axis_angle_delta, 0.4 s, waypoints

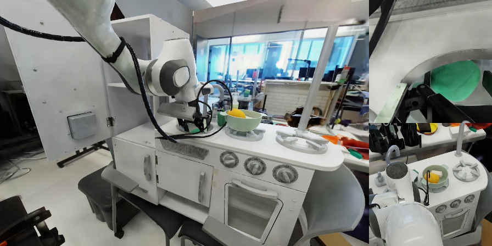R 822 16 -27, 34 -2 -94, -3 100 -3, 72. Camera 349 -269 209, 77 55 -32, 59 -81 2

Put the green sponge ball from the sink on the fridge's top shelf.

position: 1.1 -0.2 -0.4; rotation: 0.04 -0.89 -0.46 2.3; gripper: 7.2
